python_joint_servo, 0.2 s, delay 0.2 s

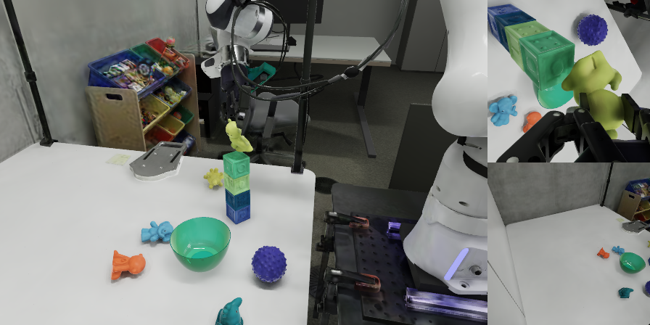R joints -54 35 19 -96 15 94 -79, 475 -237 298, -18 66 -73, -57 54 62, 38. Camera 300 554 657, 17 -85 -50, -98 -19 0
arm.servo_j([-0.951, 0.603, 0.339, -1.669, 0.266, 1.636, -1.375])
arm.gripper.move(0.038)

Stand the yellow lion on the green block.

arm.servo_j([-0.983, 0.728, 0.347, -1.580, 0.299, 1.611, -1.446])
arm.gripper.move(0.014)
